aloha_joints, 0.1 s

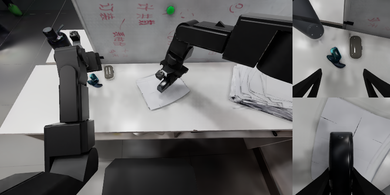R joints -69 16 88 -62 3 77 3, 578 -81 79, -13 13 -98, 71 70 0, 29. L joints 19 -3 3 98 -2 8 -83, 605 262 147, 55 12 -82, 22 -98 1, 74. Torso joints 80. Base. Camera 219 23 557, 50 0 -87, 0 -100 0
[0.334, -0.047, 0.060, 1.711, -0.043, 0.148, -1.449, 0.74, -1.205, 0.280, 1.533, -1.083, 0.046, 1.344, 0.046, 0.29, 0.080, 0.000, 0.000, 0.000]

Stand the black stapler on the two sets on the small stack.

[0.334, -0.047, 0.060, 1.711, -0.043, 0.148, -1.449, 0.74, -1.205, 0.201, 1.594, -0.984, 0.089, 1.277, -0.024, 0.00, 0.080, 0.000, 0.000, 0.000]
